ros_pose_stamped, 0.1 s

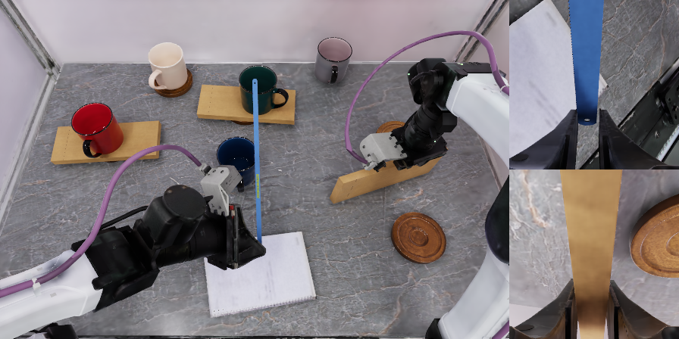R 382 -344 84, 0 -2 -100, 95 33 -1, 16. L 180 -4 129, 37 -75 -54, -42 -66 63, 12. Camera 1 -5 718, 49 0 -87, 0 -100 -1
right_pose: {position: {x: 0.3818, y: -0.3437, z: 0.0837}, orientation: {x: 0.581, y: 0.814, z: -0.009, w: 0.005}}
right_gripper: {position: 0.0161}
left_pose: {position: {x: 0.1798, y: -0.0042, z: 0.1287}, orientation: {x: 0.871, y: -0.120, z: 0.266, w: 0.396}}
left_gripper: {position: 0.0116}

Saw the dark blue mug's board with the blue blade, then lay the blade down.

right_pose: {position: {x: 0.3779, y: -0.3467, z: 0.0738}, orientation: {x: 0.587, y: 0.809, z: -0.018, w: 0.007}}
right_gripper: {position: 0.0000}
left_pose: {position: {x: 0.1638, y: 0.0542, z: 0.1184}, orientation: {x: 0.874, y: -0.297, z: 0.269, w: 0.276}}
left_gripper: {position: 0.0000}
